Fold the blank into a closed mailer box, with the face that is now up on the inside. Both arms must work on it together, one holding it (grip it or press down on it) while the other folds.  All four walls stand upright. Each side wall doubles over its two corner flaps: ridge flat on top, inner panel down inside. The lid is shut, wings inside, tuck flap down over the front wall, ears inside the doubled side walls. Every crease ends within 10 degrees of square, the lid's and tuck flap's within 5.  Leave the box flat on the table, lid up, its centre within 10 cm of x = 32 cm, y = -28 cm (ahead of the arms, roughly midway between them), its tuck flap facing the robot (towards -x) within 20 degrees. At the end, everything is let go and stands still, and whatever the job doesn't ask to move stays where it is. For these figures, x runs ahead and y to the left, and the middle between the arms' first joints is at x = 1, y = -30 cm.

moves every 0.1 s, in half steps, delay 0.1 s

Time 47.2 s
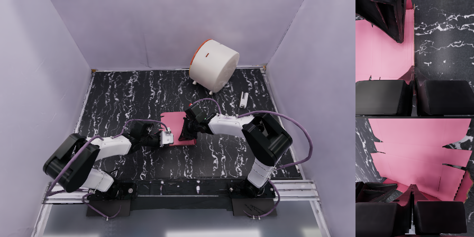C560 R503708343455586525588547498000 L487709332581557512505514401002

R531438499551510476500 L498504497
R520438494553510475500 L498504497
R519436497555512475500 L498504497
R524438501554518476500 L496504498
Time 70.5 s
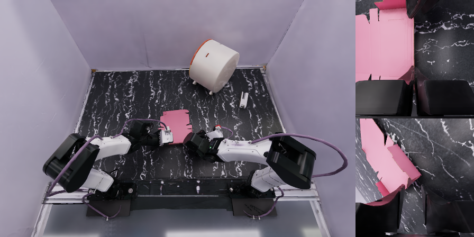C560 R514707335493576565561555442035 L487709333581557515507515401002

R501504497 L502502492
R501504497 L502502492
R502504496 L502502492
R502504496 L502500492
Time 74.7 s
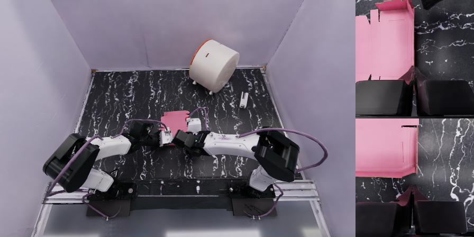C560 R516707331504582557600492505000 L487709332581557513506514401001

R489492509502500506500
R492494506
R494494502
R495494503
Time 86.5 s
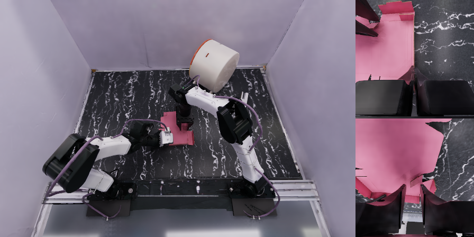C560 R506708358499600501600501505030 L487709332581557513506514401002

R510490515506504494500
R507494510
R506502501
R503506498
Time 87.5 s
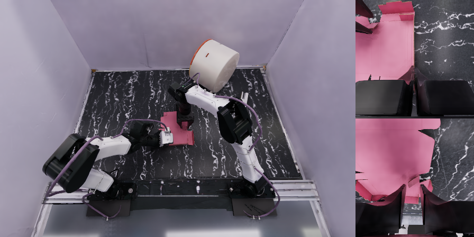C560 R506707359502600504600498503030 L487709332581557513506514401002

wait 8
R501508497501500497500
R500514500501500494500
R501520502502502492500
R499522503504502488500
R504514507505502489494
R504502509507502493494
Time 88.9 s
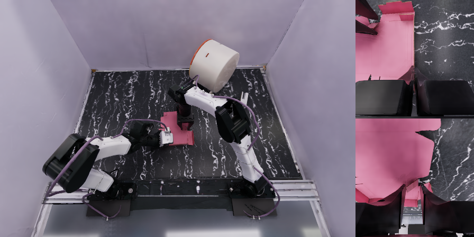C560 R508711359505600502600495502029 L487709332581557513506514401002

R501490509508500497492
R501486509508500497500
R501484509508500497494
R503480508508500497500
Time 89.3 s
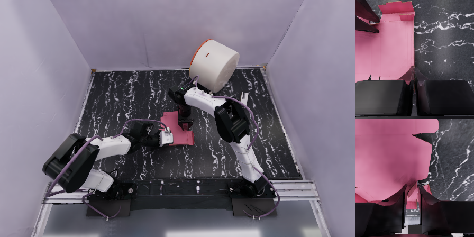C560 R508712359506600502600494502020 L487709332581557513506514401002

R506480508508500497493
R506478508509500499495
R507476510509500499493
R508474509509500499500
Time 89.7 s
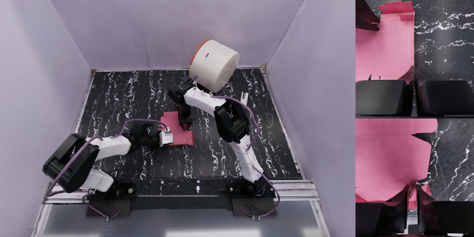C560 R508712359506600502600494502012 L487709332581557513506514401001

R507474507509500499495
R507474507507500500500
R507474507507500500492
R504472507508498502500
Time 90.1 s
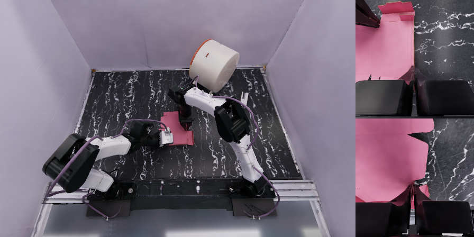C560 R509712359508600501600492502001 L487709332581557513506514401002

R502472506508498502500
R500472507509498503500
R500472507509500503500
R501472509509500503500
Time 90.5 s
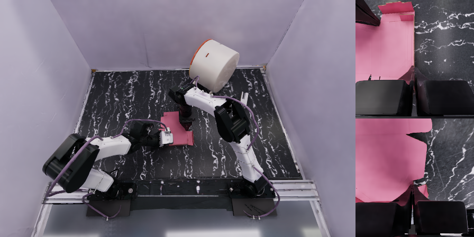C560 R510712358508600501600492502001 L487709332581557512505514401001

R499472510508500502500
R499476510508500502500
R499484510507500500500
R499492510506500498500
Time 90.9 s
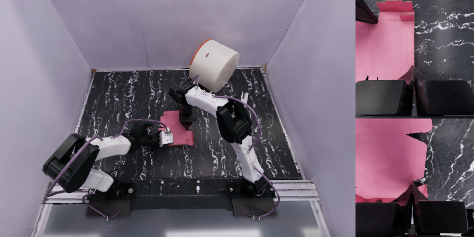C560 R509709358506600503600494502001 L487709332581557512505514401001

R503496508
R501498509
R503498508
R503498508
R501498509
R501498509
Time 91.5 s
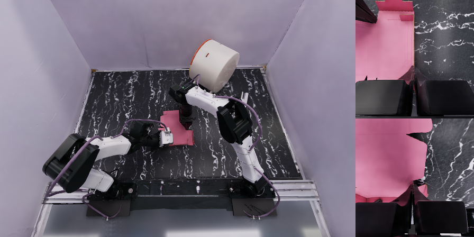C560 R509709358507600503600493503001 L487709332581557512505514401002

R501498509
R503500508
R503502508
R503502508
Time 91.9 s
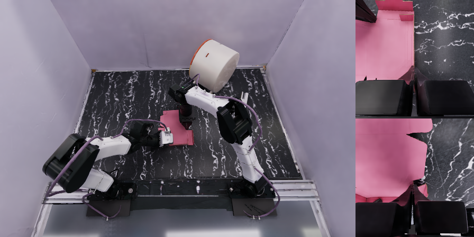C560 R509708358507600504600493503001 L487709332581557513506514401001

R503502508
R503502508
R503504505
R503504505
R503504505
R503504505
R502504503
R501502502500500500514
R500500500500500500507
R499500498500500500508
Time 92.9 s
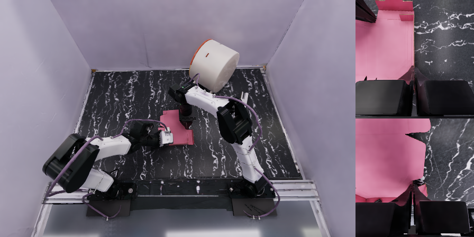C560 R511708361510599508599490502010 L487709332581557513506514401001

R486500483494498506500
R483500478493498507500
R482500476491496508500
R479500473489496509500
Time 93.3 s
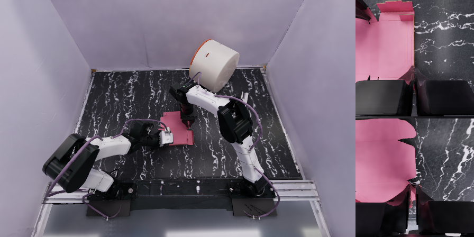C560 R512708362512599510599488501010 L487709332581557513506513401002

R478500471488496511500
R476492468488496511500
R477484469488498511500
R481478472488498511500
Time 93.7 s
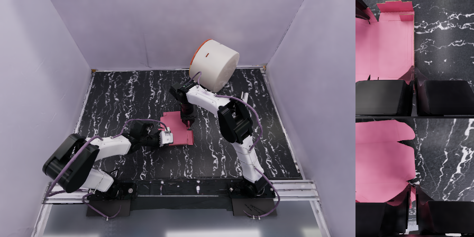C560 R512708362511599510599489500010 L487709332581557513506513401002

R482470473488498508500
R479460476489498509500
R480452477491498508500
R481452474491498508500
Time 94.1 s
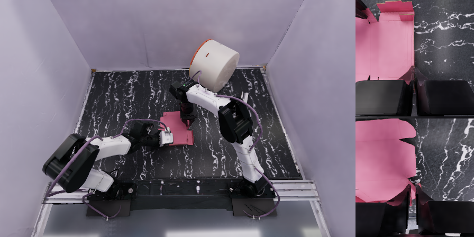C560 R511705363510599510599489500010 L487709332581557513506513401002

R484452469488498508500
R484460469488498508500
R483470471488498508500
R483480471490498507500
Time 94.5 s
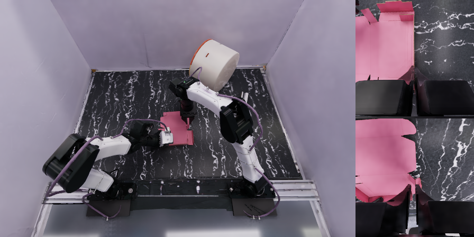C560 R511701363510599509599489500010 L487709332581557513506513401002

R484484472490498507500
R482484473491498508500
R481484474491498508500
R482486476493498507500
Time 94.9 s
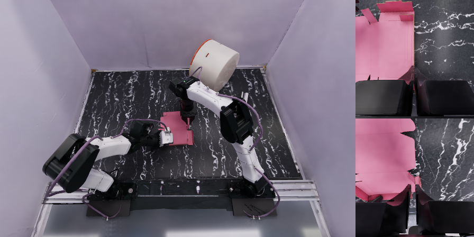C560 R511700361510599507599490501010 L487709332581557513506513401002

R484488484494498506500
R492494491
hold
hold
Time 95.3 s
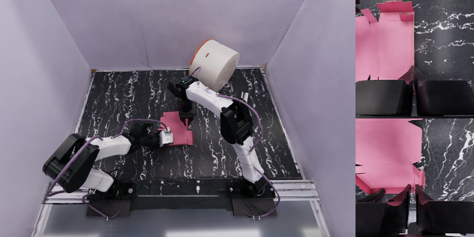C560 R509699359507600505600493503010 L487709332581557513506513401002

R504502502
R504502502
R504502502
R504502502
R504502502
R504502502
R504502502
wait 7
R509502506502500511500
R518502512504500524500
R521500520507500536500
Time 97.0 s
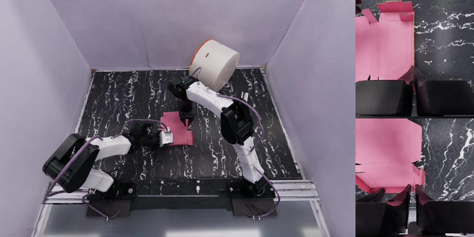C560 R511699357506600504600494502010 L487709332581557513506514401002

R513496534512500547500
R502496542514496553500
R492500542514494553500
R488502539514492553500
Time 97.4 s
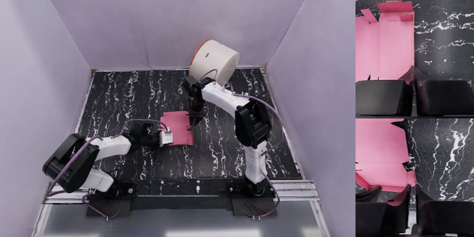C560 R518698360488599508599512497010 L487709332581557513506514401002

R489500538515490555500
R486502536513490559500
R479500538512490562500
R473502539511490563510
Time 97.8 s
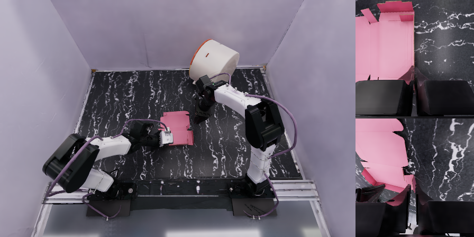C560 R522700363468594511594533495010 L487709332581557513506514401002

R471502536510488565510
R472500533510488565512
R473498532511488567506
R475498531511488567509
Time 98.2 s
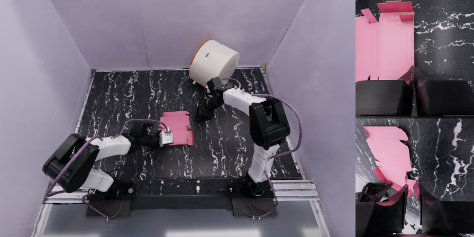C560 R522702367445583512583556494025 L487709332581557513506514401002

R477500530511486567506
R475512524508486552500
R474526515506486537500
R474532505504488524500
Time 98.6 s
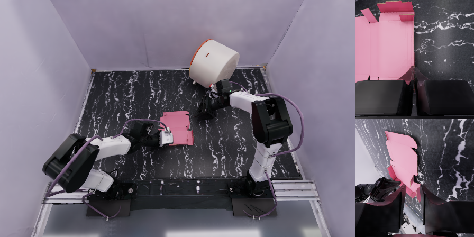C560 R522701370428568515569573497030 L487709332581557513506514401002

R482534505504492517500
R485532503502492513500
R487534502501492512500
R487538499498492511500
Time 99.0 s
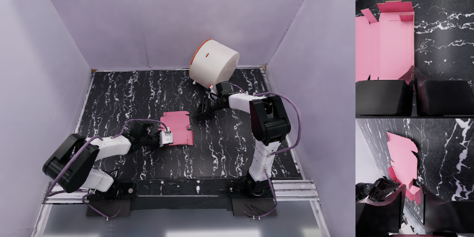C560 R521704371427566515567574499030 L487709332581557513506514401002

R487536499498494511500
R489532498498494511500
R488526496498494511500
R489520498498494511500
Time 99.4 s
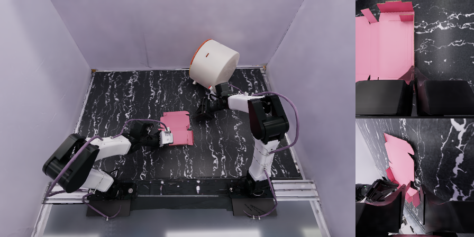C560 R521706371427566516567574499030 L487709332581557513506513401002

R488520496498492511500
R489520495497492509500
R489520495497492509500
R491518497497494509500
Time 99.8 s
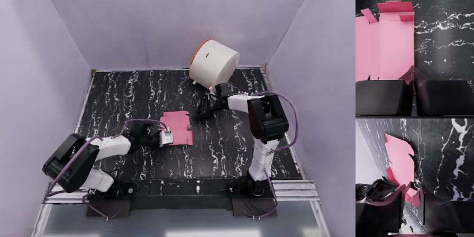C560 R520707371425565514565576499030 L487709332581557513506513401002

R493508500500496507500
R494498502503496505500
R497494502
hold
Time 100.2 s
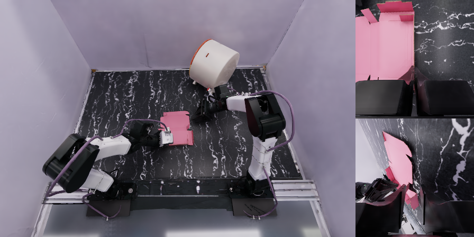C560 R519708371423562512563578500030 L487709332581557513506513401002

hold
hold
R497504502
R491506504496500498500
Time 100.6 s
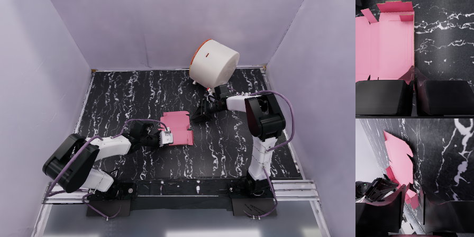C560 R519708371423562512563578500030 L487709332581557513506513401002

R486510504
R483512507493498497500
R470506506
R462498508
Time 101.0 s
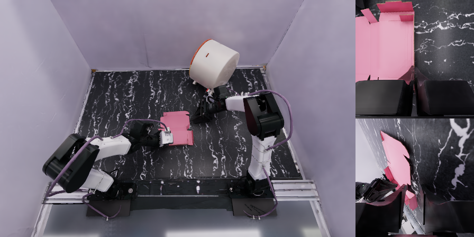C560 R518710371423562511563578500030 L487709332581557513506513401002

R465498502
R469498504
R475500509498506497500
R476498514501506497500
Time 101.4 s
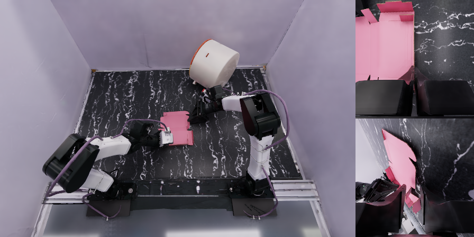C560 R514710370422562508562578500030 L487709332581557513506513401002

R474498515501506497500
R478500514502506496500
R484500516502506496500
R489500517502506496500
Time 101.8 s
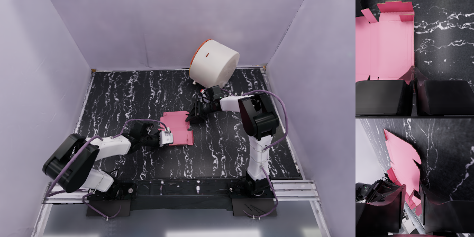C560 R511710369422562508562579500030 L487709332581557513506513401002

R494502516501506494493
R497504514501506494493
R497504514501504494487
R499502513502504496492
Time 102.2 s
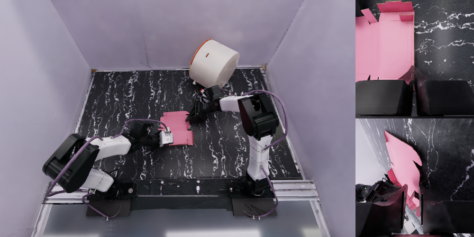C560 R511710370422562509562578499021 L487709332581557513506513401002

R499502510502502496488
R501504509501504497493
R501502509
R501502509
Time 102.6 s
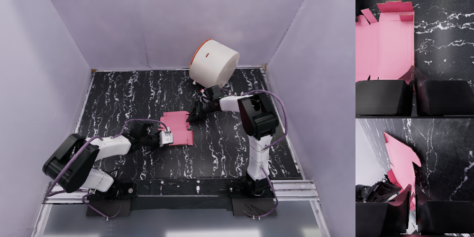C560 R511710370422562509562578499008 L487709332581557513506513401002

R501502509
R501502509
R501502509
R501502509
R500500507
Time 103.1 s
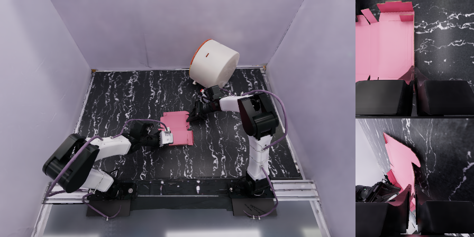C560 R512711371423563509563578498008 L487709332581557513506513401002

R499500506
R501498504
hold
hold
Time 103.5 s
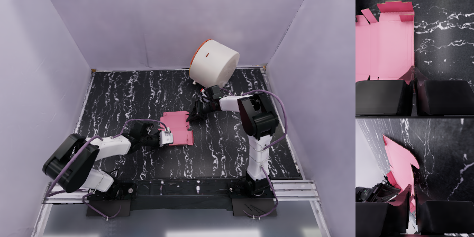C560 R512711371423563510563577498008 L487709332581557513506513401002

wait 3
R497500499
R494498499
R494498499
R494498499
R494500499500498500492
R494500499500498500492
R494500499
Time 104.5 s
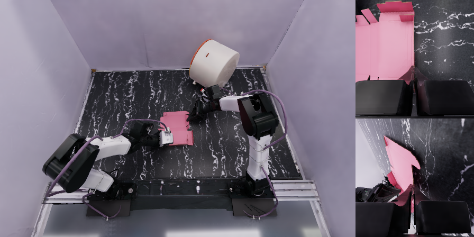C560 R511710372423563510563577498002 L487709332581557513506513401001

R496500498
R496500498
R496500498
hold
R498500497
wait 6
R498500497502500484500
R498498497502498470500
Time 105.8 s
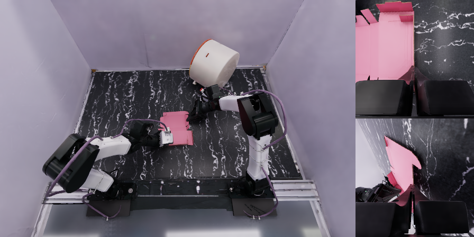C560 R511711372424564510564577498002 L487709332581557513506513401001

R498498497502498456500
R501496497500500450500
R504494495499502448500
R507494493499502448500
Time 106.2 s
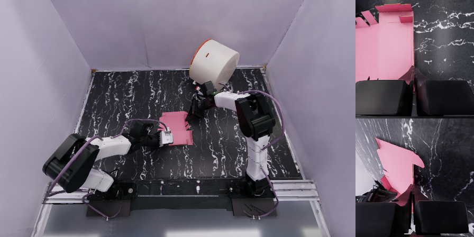C560 R509710372440579510580560502001 L487709332581558513506513401001

R508496494499502448500
R510500493498504446500
R511504495498504446500
R511506495498504446500
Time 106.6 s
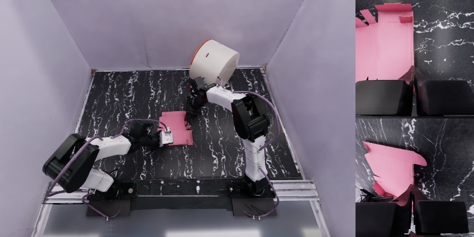C560 R508709372462592511592538504001 L487709332581558513506513401001

R513504494498506446500
R514504493498506446500
R516502494498506446500
R517500493498506446500
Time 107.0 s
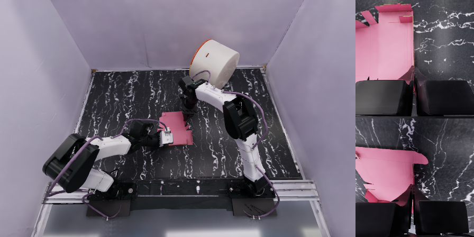C560 R507710372486598511599513506002 L487709332581558513506513401001

R517500493498508446500
R519500492499508445500
R520500494499508460500
R523500494499510474500
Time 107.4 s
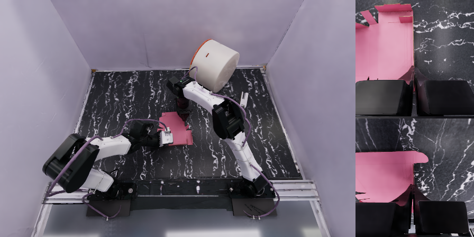C560 R506710372510599512599489508002 L486709332581558513506513401001

R524500493498510487500
R523500494497510492500
R521500496497508492500
R519500497497508492500
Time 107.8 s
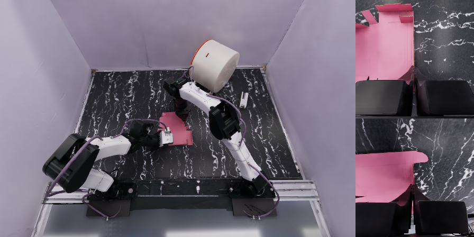C560 R506710372513598512599486506001 L487709332581558512506513401001

R518500498498508494500
R516500499499506496500
R513500501499506496500
R511500502
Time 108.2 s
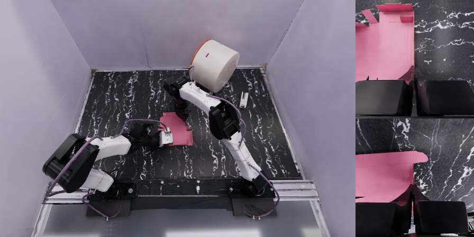C560 R507709371514598511599485505001 L487709332581558512505513401001

R510500501
R507500503
R504502502 L501500504
R504502502 L501500504
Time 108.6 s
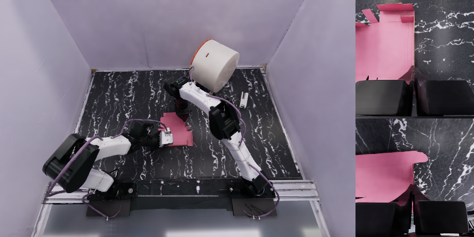C560 R507709371515598511599484504001 L487709331581558512505513401001

R502502503 L501500504
R502502503 L501500504
R502502503
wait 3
L501500504
hold
hold
R502498503498498501500
R504496502
R503494501497498502500
R504492499494498502500
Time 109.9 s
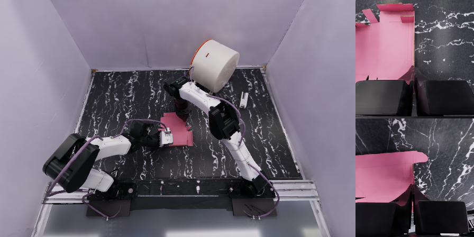C560 R507709371516598510599484504001 L487709331581557512505513401001

R503490498492498503500
R505488497491496504500
R507486493492496506500
R506486491490496507500
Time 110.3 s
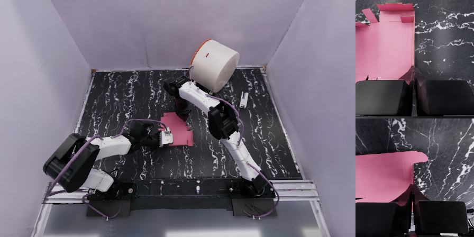C560 R507709371517598509598483504001 L487709331581557512505513401001

R506484487490496507500
R505482482487496506500
R506482479487496506500
R503480476486496504500
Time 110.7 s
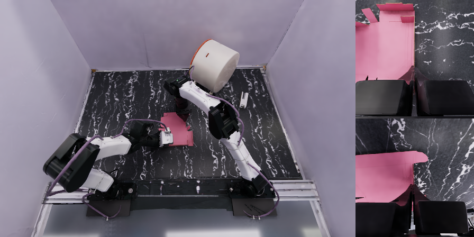C560 R508709371516598508599484504001 L487709331581557512505513401001

R504480473486496504500
R503480469486496504500
R504484466486496504500
R505484461485496503500
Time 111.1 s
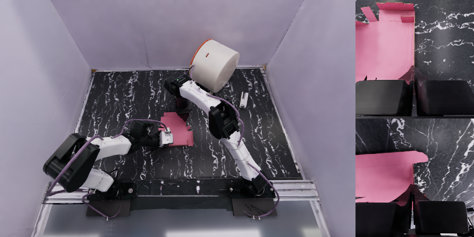C560 R508708371516598508599484504001 L487709331581557512505513401001

R505484461485496503500
R503482462486496504500
R503480462486496504500
R502478463486496504500
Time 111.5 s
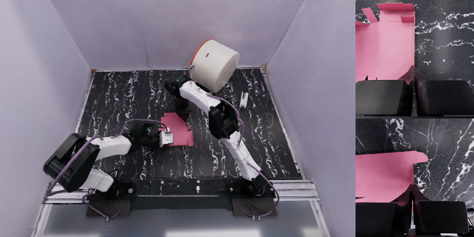C560 R508709371516598507599484504001 L487709331581557511505513401001

R502476463486496504500
R503476462486496504500
R503478465486496504500
R502478470488496503500 L498500504
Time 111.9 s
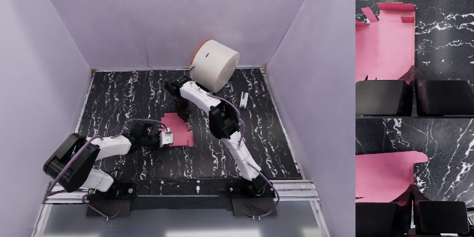C560 R509709369515599505599484503001 L487709331582557510504512401001

R500482478489496502500 L497498507
R501486480491494501500 L497498507
R498488482494494502500 L497500507
R499488484494494502500 L497500507
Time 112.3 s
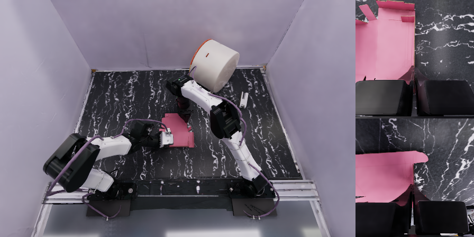C560 R509707369515599504599485503001 L488709330582557509503511401001

R499492484494494502500 L497500507
R497498485493494500500 L497500507
R498508487493496500500 L497500507
R499516491493496497500 L498500508
